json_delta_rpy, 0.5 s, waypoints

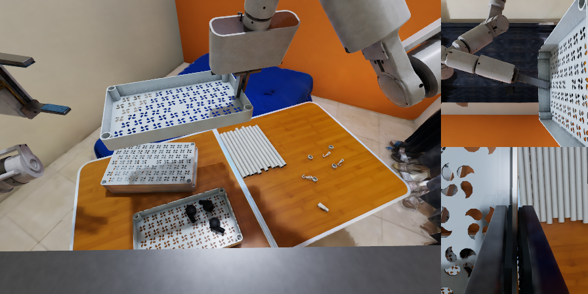R 484 -53 378, 27 8 -96, 28 -96 0, 2. L 376 326 463, -21 -98 -1, 0 1 -100, 94. Base. Camera 61 0 668, 64 -1 -77, -1 -100 0

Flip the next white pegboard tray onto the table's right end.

{"right": {"position": {"x": 0.0, "y": 0.0, "z": -0.2}, "grip": 0.00}, "base": {"forward": -5.0, "left": -4.5, "turn_left": 1.1}}
